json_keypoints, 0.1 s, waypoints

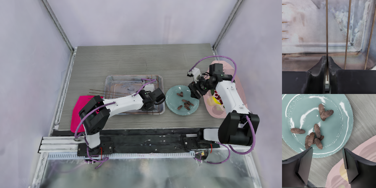R 276 -298 123, 39 37 -84, 71 -70 2, 60. L 222 -8 60, 48 -4 -88, -7 -100 1, 1. Camera -154 37 941, 47 -1 -88, -5 -100 -1
{"right": {"points": [229.5, -342.5, 224.2, 247.7, -269.5, 122.5, 304.6, -325.7, 123.8]}, "left": {"points": [164.3, -2.5, 165.6, 220.8, -18.3, 60.4, 222.3, 3.1, 60.2]}}

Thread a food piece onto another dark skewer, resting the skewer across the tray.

{"right": {"points": [224.6, -340.8, 222.2, 238.8, -267.6, 120.0, 295.8, -324.0, 119.0]}, "left": {"points": [163.5, -1.0, 162.2, 221.5, -12.2, 57.3, 222.6, 7.8, 57.7]}}
